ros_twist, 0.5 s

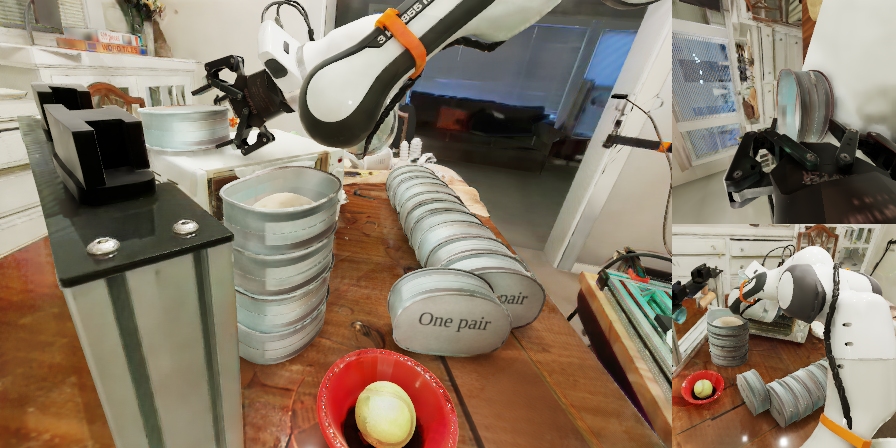R 862 82 255, 90 8 -44, -43 -5 -90, 88. Camera 443 549 363, 29 -85 -44, -92 -37 10

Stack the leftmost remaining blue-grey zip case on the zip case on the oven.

twist: {linear: {x: -0.050, y: -0.005, z: 0.063}, angular: {x: 0.00, y: 0.01, z: 0.01}}
gripper: {position: 0.088}
